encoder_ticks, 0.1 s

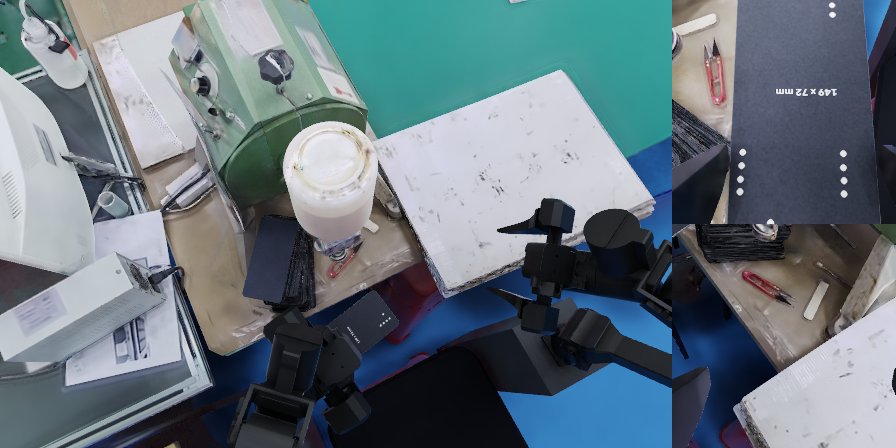R joints 25 42 57 -59 -11 -27, 182 -188 245, 56 48 -68, 77 -60 22, 86. L joints -42 63 58 -52 13 36, 180 96 185, 24 -52 -82, -97 -19 -16, 68. Camera 142 110 955, 27 -13 -95, -44 -90 0
2333,2530,2702,1380,1922,1736,86,1574,2762,2710,1453,2198,2455,68

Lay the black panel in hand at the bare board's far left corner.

2569,2532,2678,1392,2013,1774,85,1470,2827,2753,1479,2176,2513,62
